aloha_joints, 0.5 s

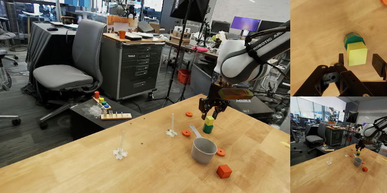R joints -9 49 0 -93 0 142 15, 676 -104 70, 0 1 -100, 41 91 1, 54. Camera 383 568 464, 66 -60 -45, -62 -78 13
[-0.159, 0.850, 0.004, -1.622, -0.006, 2.477, 0.270, 0.61]

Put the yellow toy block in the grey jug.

[-0.154, 0.845, -0.004, -1.633, -0.006, 2.482, 0.270, 0.62]
